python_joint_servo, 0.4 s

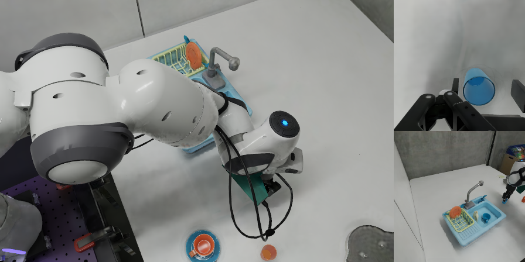R joints -12 53 0 -95 -2 145 -20, 640 -139 59, -4 0 -100, -18 98 1, 67. Camera 336 -362 984, 22 43 -87, 89 -45 0
arm.servo_j([-0.216, 0.928, -0.004, -1.654, -0.039, 2.535, -0.348])
arm.gripper.move(0.067)

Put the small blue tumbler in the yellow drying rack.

arm.servo_j([-0.226, 0.978, 0.001, -1.618, -0.035, 2.576, -0.358])
